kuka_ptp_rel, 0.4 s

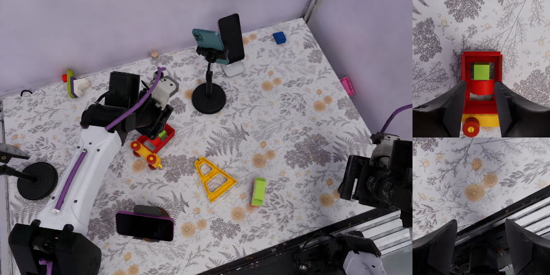R joints -28 49 45 -64 1 2, 137 -380 129, 33 -20 -92, -51 -86 0, 61. L joints -26 132 117 -44 16 26, 476 40 95, 32 -46 -83, -84 -55 -2, 35. Camera 149 -6 782, 33 -10 -94, -30 -95 0

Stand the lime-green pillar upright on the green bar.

R: GRIP(61.3)
L: PTP_REL {A1 -0.06, A2 0.36, A3 0.62, A4 -0.56, A5 -0.17, A6 0.13}
L: GRIP(35.4)
